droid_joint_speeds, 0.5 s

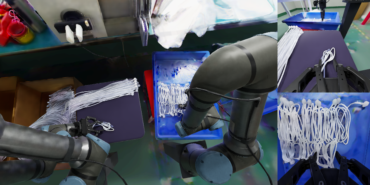R joints -79 -133 -156 18 91 20, 284 -345 -245, 0 0 -100, -16 -99 0, 66. L joints -31 -126 -155 -31 66 156, 252 223 -207, 2 -74 -67, -100 -3 1, 45. Camera 166 -4 752, 27 -4 -96, -16 -99 0

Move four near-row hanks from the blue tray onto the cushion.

[0.00, 0.31, -0.03, -0.27, 0.00, 0.00, 0.70, 0.01, 0.11, 0.00, -0.12, 0.01, 0.01, 0.49]
